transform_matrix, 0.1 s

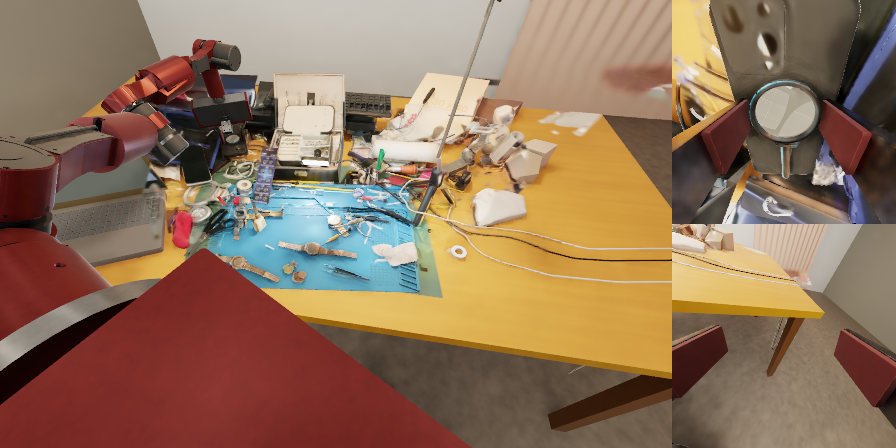R 428 -425 89, 94 -1 -33, 9 -95 29, 92. L 608 854 47, 12 10 -99, -78 63 -3, 54. Base. Head 37 49. Camera 81 35 656, 53 39 -75, 60 -80 0
right matrix: 0.321 0.094 0.942 0.428 0.301 -0.954 -0.007 -0.425 0.898 0.286 -0.335 0.089; gripper: 0.092
left matrix: -0.616 -0.778 0.122 0.608 -0.772 0.627 0.099 0.854 -0.154 -0.034 -0.988 0.047; gripper: 0.054
base: 0.000 0.000 0.000
head: 0.648 0.850

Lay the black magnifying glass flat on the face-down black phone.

right matrix: 0.321 0.094 0.942 0.428 0.301 -0.954 -0.008 -0.425 0.898 0.286 -0.335 0.089
left matrix: -0.619 -0.776 0.119 0.608 -0.770 0.630 0.103 0.854 -0.155 -0.028 -0.988 0.046; gripper: 0.063
head: 0.647 0.849
